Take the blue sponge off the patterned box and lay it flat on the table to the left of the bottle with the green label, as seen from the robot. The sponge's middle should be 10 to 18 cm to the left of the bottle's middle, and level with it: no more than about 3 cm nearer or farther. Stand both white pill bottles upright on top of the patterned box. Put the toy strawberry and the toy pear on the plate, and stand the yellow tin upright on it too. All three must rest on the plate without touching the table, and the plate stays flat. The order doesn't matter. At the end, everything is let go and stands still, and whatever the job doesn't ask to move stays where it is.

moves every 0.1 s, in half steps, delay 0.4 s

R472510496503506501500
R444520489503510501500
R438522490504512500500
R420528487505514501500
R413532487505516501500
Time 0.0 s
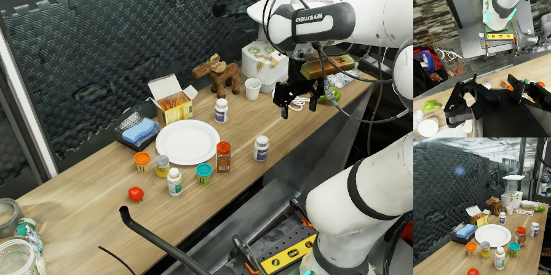C545 R564683452504597475410492457082e591577360

R403534486507518503500
R426526488504514502500
R426526488505516501500
R421528489507518503500
R408532487507520503500
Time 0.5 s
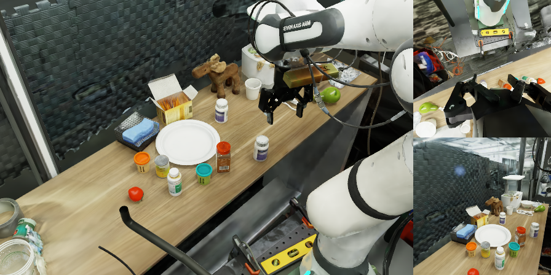C545 R553687450503597477407494463082e589577361

R426526488504514502500
R423528488504516502500
R418530488505518501500
R407534485505520501500
R427526487504514502500
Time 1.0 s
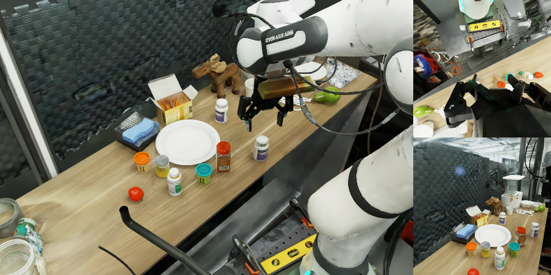C545 R539692447501598480405495470082e587577363

R425528487504514502500
R421528489504518502500
R407532485505520501500
R426524488504516502500
R421526489504516502500
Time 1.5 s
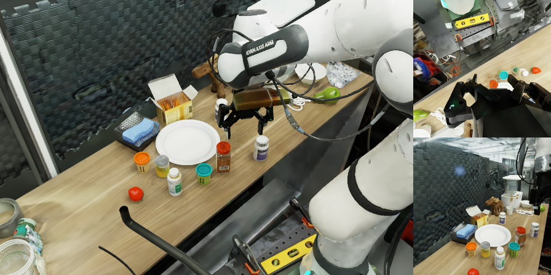C545 R526697445500599483403496478082e583576367

R415526490504518502500
R403530490504520502500
R420522491503514501500
R416524492503514501500
R412526492503516501500
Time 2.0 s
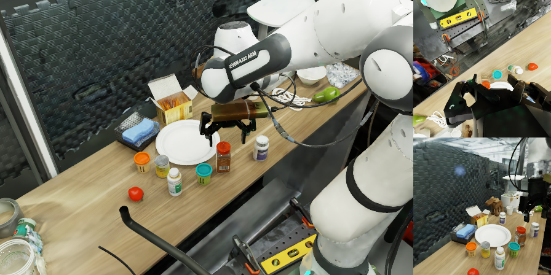C545 R514702442498599487401496486082e578576371

R402530491503520501500
R421524493503516501500
R417526494503516501500
R414528496504516500500
R404530495504518500500
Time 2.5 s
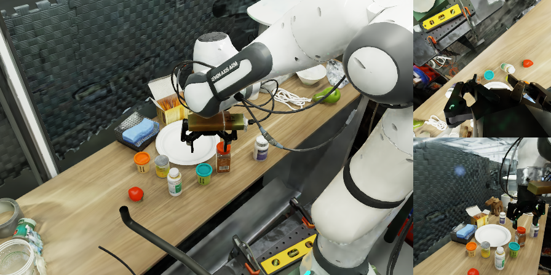C545 R501707440498599490400497494082e572577376

R424524497503512498500
R421528496505512497500
R416530499505514497500
R405532496508518498500
R422526498506514499500
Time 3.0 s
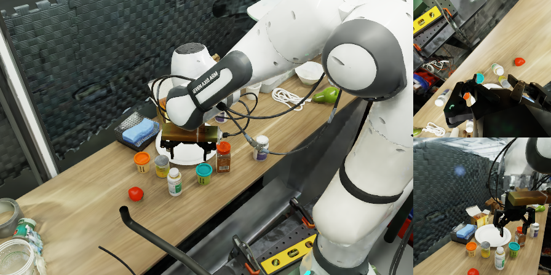C545 R487711437496600492400497503082e565578382

R419528497505514497500
R416530496505514497500
R405532496506516499500
R422526498506512499500
R422532498506512499500
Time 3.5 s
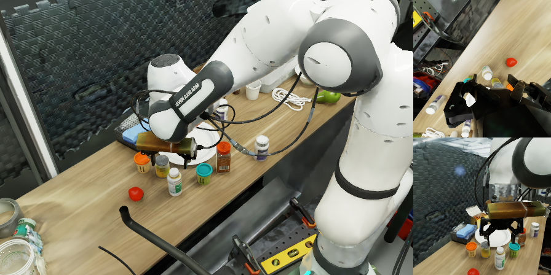C545 R475716434497600495401498511082e557581387

R426532500505512497500
R427530502505514497500
R431528501506512499500
R445524505505510497500
R458524508505508497500
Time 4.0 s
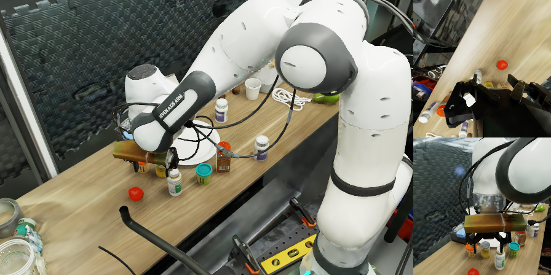C545 R462721432498600497402499519082e548586392

R467522511504506500500
R474522511504504500500
R477520512
R478518511
R477518509504504500500
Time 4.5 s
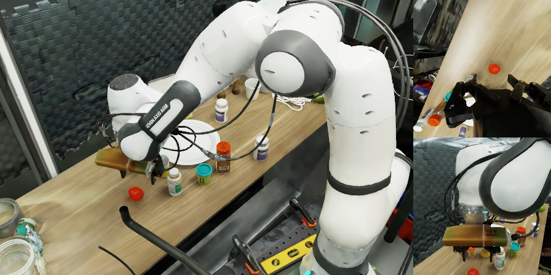C545 R453726430499600498403499525082e541590395

R477516509506504499500
R479512508506502499500
R482508509
R486504511
R488502512
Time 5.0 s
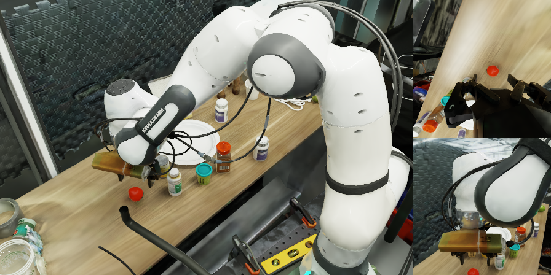C545 R451729430499600498403500526082e538593396

R488500512
R491500508
R493500504
R497502502
hold
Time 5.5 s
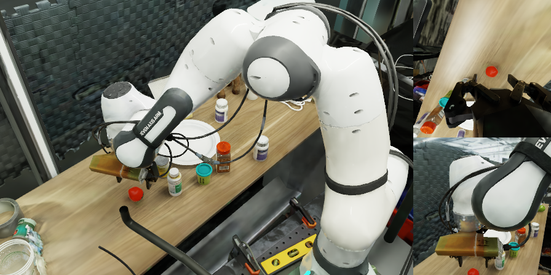C545 R450731431500600499403500526082e536594397

hold
hold
hold
hold
R498526501
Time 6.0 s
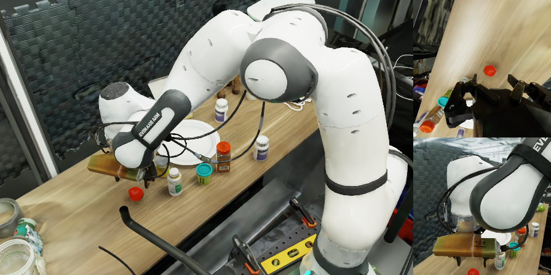C545 R449731431500600501404500527082e535595397

R497552502
R496570505
R495578503
R493566504
R491552505
R491534505
R491524505
R492514502
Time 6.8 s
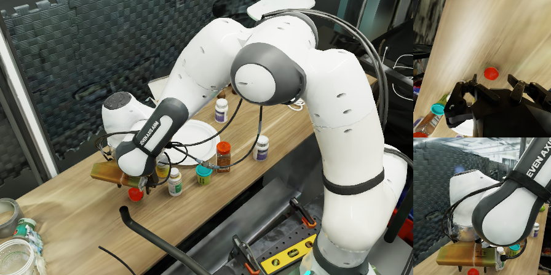C545 R449740432500600501404500526082e532598399

R494510501
R496506500500502500460
R498504501500502500460
R498502501500500500460
R498502501500500500460
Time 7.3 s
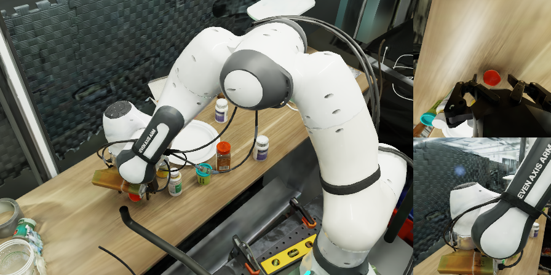C545 R448746432500600500404500526082e528603401

R498500501500500500460
R500500500500500500460
R500500500500500500460
R500502500500500500460
R507470496500500500460
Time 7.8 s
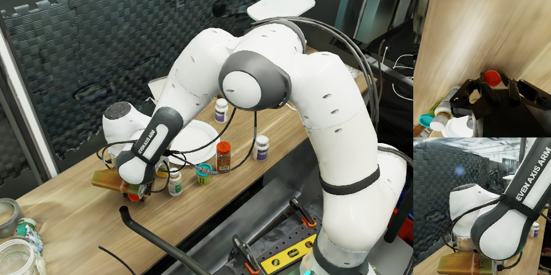C545 R448747432500600500404500527048e528603401

R515440494
R516396493
R518358491
R524376486
R529412478
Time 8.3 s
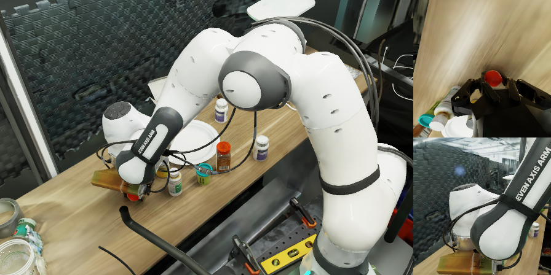C545 R447747433500600501404499527044e528602401

R530454473493500497490
R532482472491500496490
R529494474491500496490
R523492477492500498490
R519488482493500500490
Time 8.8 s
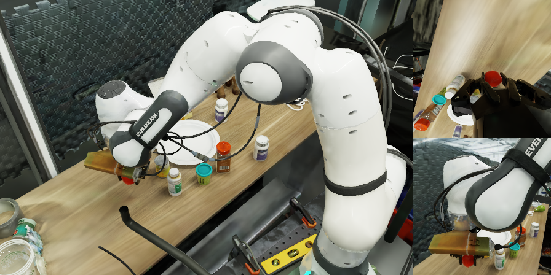C545 R446730435498600504404497527044e534596397

R514484489
R510486497
R505492501
hold
R498504501
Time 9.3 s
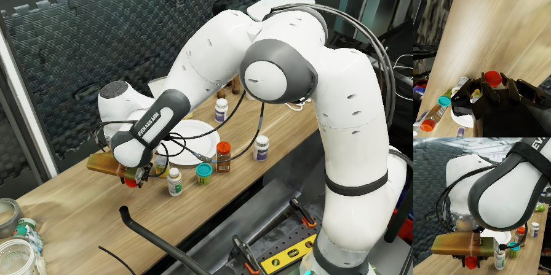C545 R448730432500600501404499527044e536594396

R496506500
R496504500
R494504501
R495504503
R495504503
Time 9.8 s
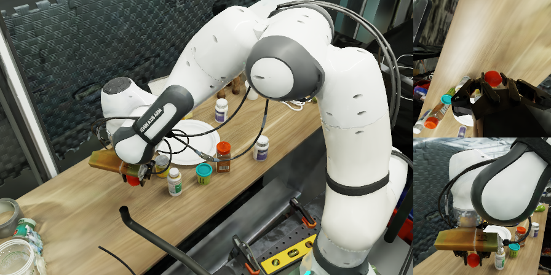C545 R450728431499600500404499527044e538593395

R495504503
R495504503
R495504503
R495504503
R495504503
R495504503
R495502503
R495500503
R495500503
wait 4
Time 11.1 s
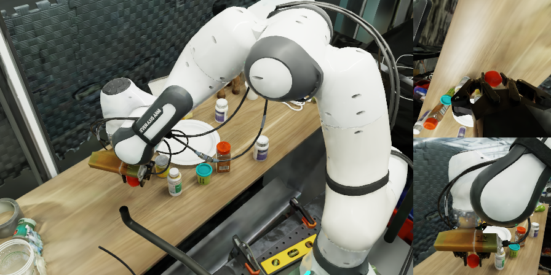C545 R450728431499600500404500527044e537593396

hold
R511480519502498499490
R522458541502494499490
R536458565502492499490
R553462580501490497490
R563470583498490497490
R554478559498492497490
R552484555498492497490
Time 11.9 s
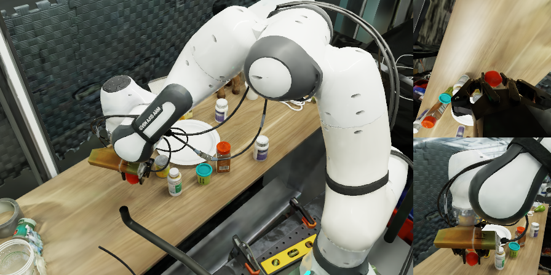C545 R449727435498600500403498526044e538593396

R550486556498492497490
R553488566498490497490
R546488554498492497490
R546490558498492497490
R546492561497490495490
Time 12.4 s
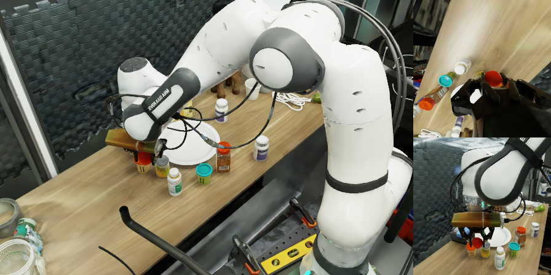C545 R457725450498600501403498522044e541592400

R551494570497490495490
R540496555497492495490
R540500560498492497490
R540502563496490498490
R545504571496490498490
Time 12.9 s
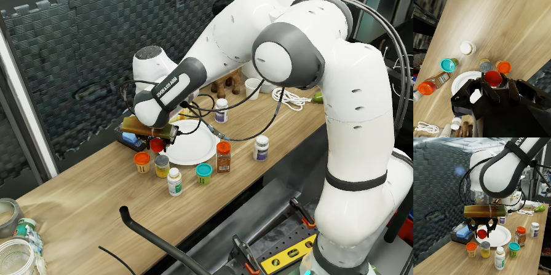C545 R465724462498600501402498518044e544592403

R538502559495492496490
R540502563497492495490
R539502565497490495490
R541502573496490498490
R535502558496492498490
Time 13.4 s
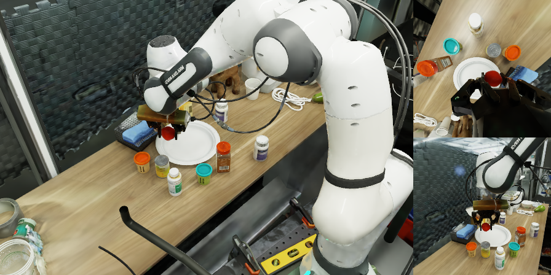C545 R472724475498600502401498514044e546594407

R537512562496492498490
R537522562495490496490
R539532570495490496490
R530526554496492498490
R524546544496492498490
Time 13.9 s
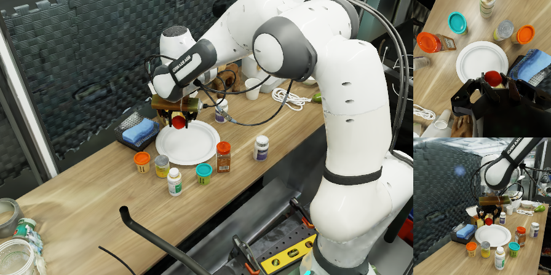C545 R479724488498600502400498510044e547596413

R516556530496492498490
R510562524496492498490
R507560524499494498490
R503544521
R501536518
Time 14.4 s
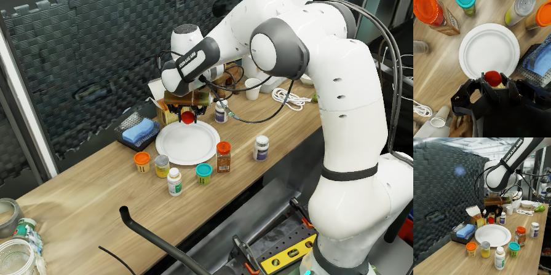C545 R486730499499600501400499505044e547601419

R500528512
R499524510
R501522509
R501522509
R502520508
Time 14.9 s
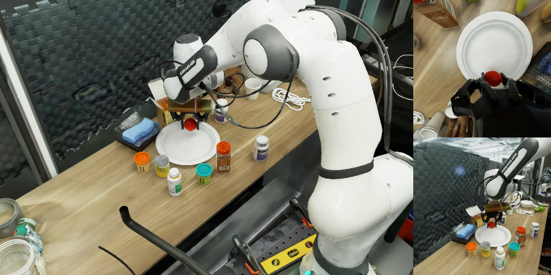C545 R487740501500600499400500503044e545607424

R501520506
R501518506
R500512507
R500506507
R501502509
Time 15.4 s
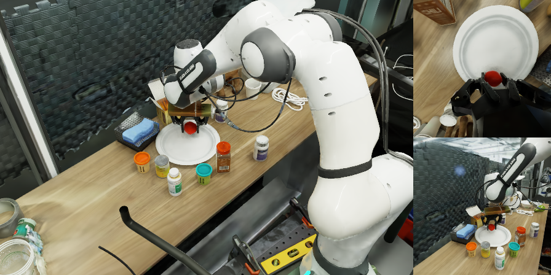C545 R487744501499600499400499503044e544610425

R501500506
R501498506
R503500505
hold
hold
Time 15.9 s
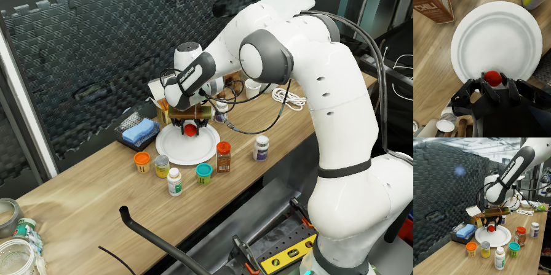C545 R487746501499600499400499503044e544611426

hold
hold
hold
R499500498500500500520
R500498500500500500520
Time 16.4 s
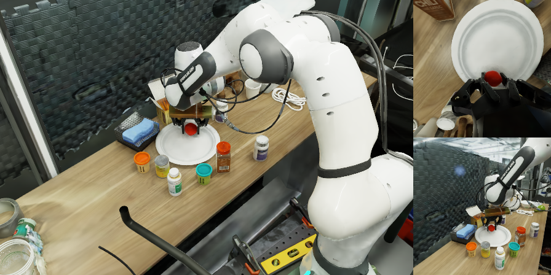C545 R487746502499600500400499503044e544611426

R500498500500500500520
R500498500500500500513
R500462500
R500424500
R501380497499502498500
R506344490496506498500
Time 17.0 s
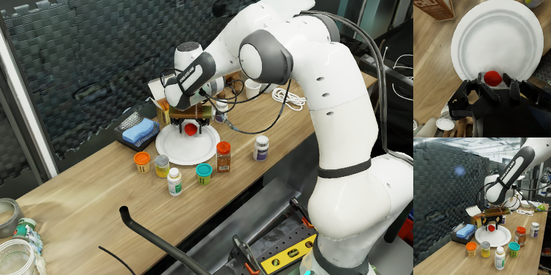C545 R487746502499600500400499502062e544611426

R502334480489522497518
R496338470483538499518
R467368457478550502514
R441398447477556504505
R421442442479554503500
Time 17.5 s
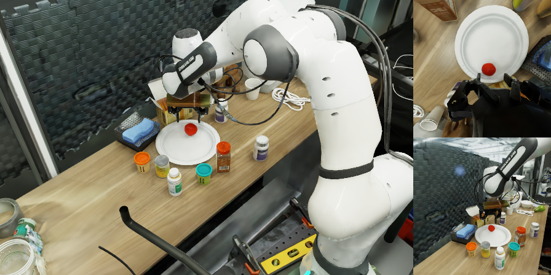C545 R486733505499600502400499503066e545606423

R411476441479550503500
R423496448480544502500
R421510454481542504500
R420518459480544505500
R426518462481540504500
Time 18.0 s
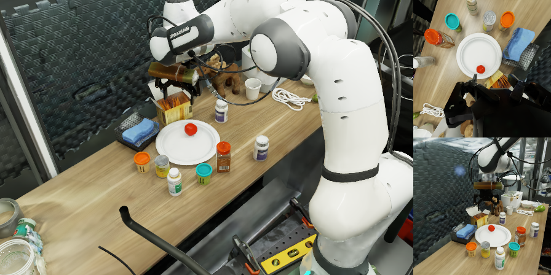C545 R477712500495600494405497530082e547600417

R425518463482540506500
R428516466482538506500
R432514468485536506500
R441512475487532505500
R458508483489524504500
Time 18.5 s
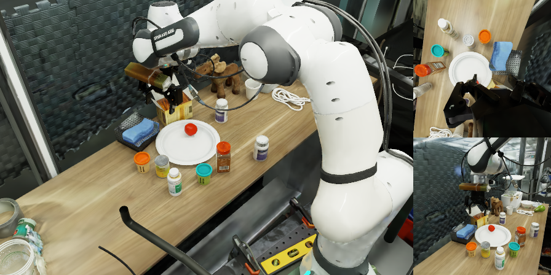C545 R463713493490599488413497550082e542603417

R467512487491518505500
R472514491493514504500
R473516490493514504500
R472516489493512504500
R472514489494512506500
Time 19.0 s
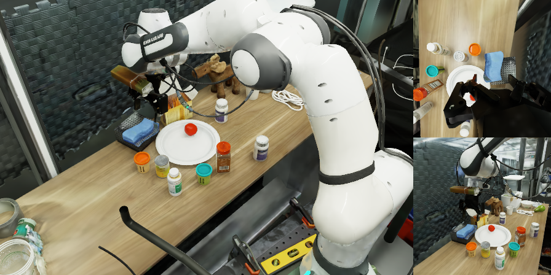C545 R453716487486598484423499564082e538607417

R475514489494512506500
R475512489494512506500
R478510490493512504500
R482506490495510503500
R483502491495508503500
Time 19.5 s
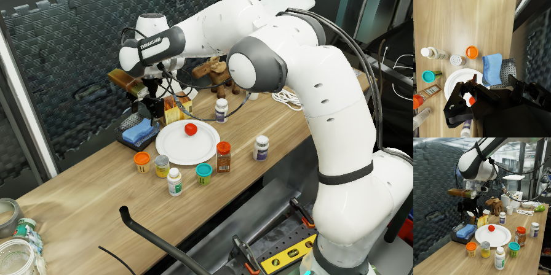C545 R450720487484597484426499567082e536609418

R486498492495508503500
R487496494495508503500
R490496494495508503500
R489496493495508503500
R490498494495506503500
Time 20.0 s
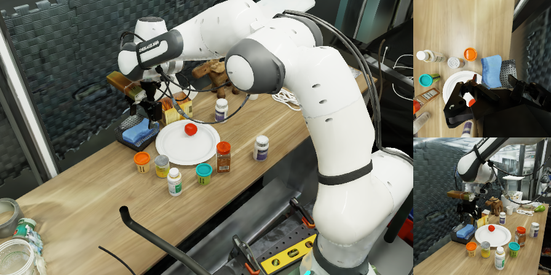C545 R448722486484597484427499568082e535610418

R493500497
hold
hold
hold
hold
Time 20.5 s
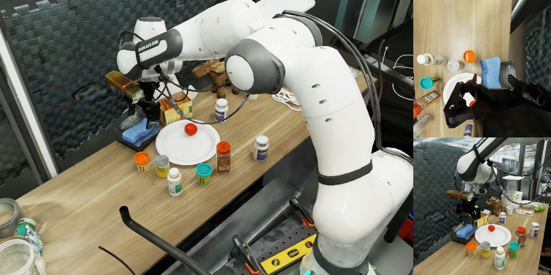C545 R447721485482597483429499570082e535610418

hold
R501498497
R501498497
R502498496
hold
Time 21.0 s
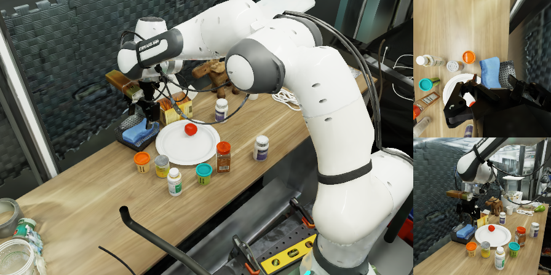C545 R447721486481597482430499571082e535610419

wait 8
R498522501
R498546504
R496560505
R492566507
R488558512
R484546516505502504500
R482532517505502504500
R481524516505502504500
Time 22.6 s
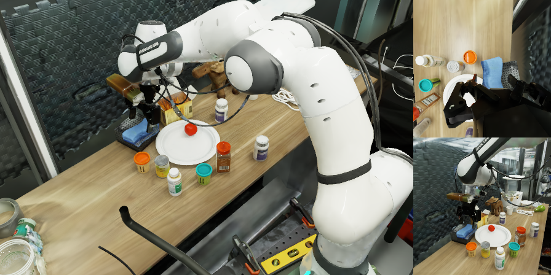C545 R447725484483597480430502571082e535612420

R483516515505502504500
R485514514505502504500
R484512512505502504460
R484512512505500504460
R484512512505500504460
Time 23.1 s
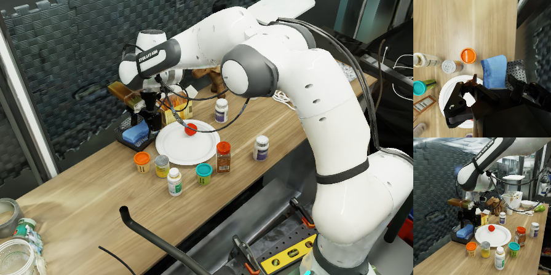C545 R448731484483597480430503571082e533615421

R486512511505500504460
R486512508504500502460
R490510506504500502460
R499480498503500501460
R509448492501500502460
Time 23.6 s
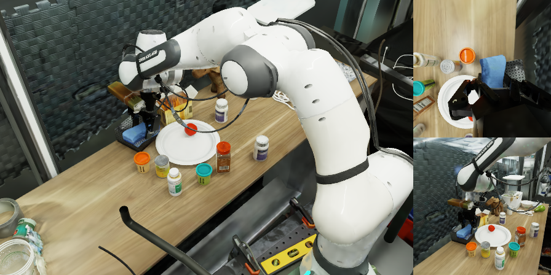C545 R447732485483597481430502571057e533615421

R513402490
R517362490
R521376485
R526408482497500495490
R530450480496502493490
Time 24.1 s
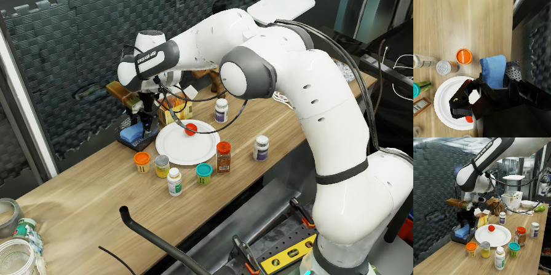C545 R445731486481597483430499571054e533615421

R532480479495502491490
R533492481495504491490
R531492482495504491490
R526488485496504493490
R519484489
